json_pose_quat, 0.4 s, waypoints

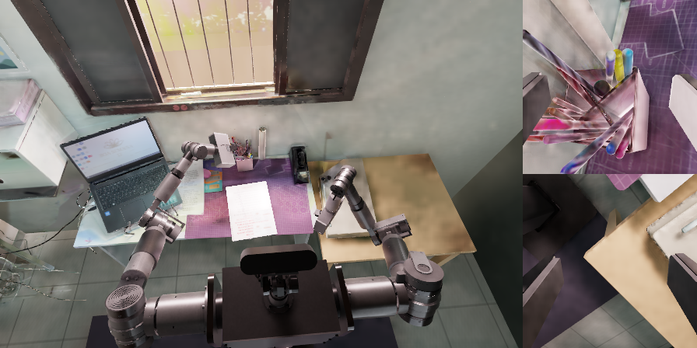R 355 -249 134, -1 2 -100, 77 -64 -2, 52. L 751 93 185, 39 -66 -64, -91 -20 -35, 55. Camera -159 38 1314, 56 -3 -83, -8 -100 -2
{"right": {"position": [0.355, -0.249, 0.134], "rotation": [0.010, -0.906, -0.423, 0.000], "gripper": 0.052}, "left": {"position": [0.751, 0.093, 0.185], "rotation": [0.116, 0.658, -0.624, 0.407], "gripper": 0.055}}

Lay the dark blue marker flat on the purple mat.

{"right": {"position": [0.344, -0.313, 0.147], "rotation": [0.000, -0.937, -0.351, -0.001], "gripper": 0.051}, "left": {"position": [0.757, 0.074, 0.172], "rotation": [0.117, 0.657, -0.624, 0.407], "gripper": 0.056}}
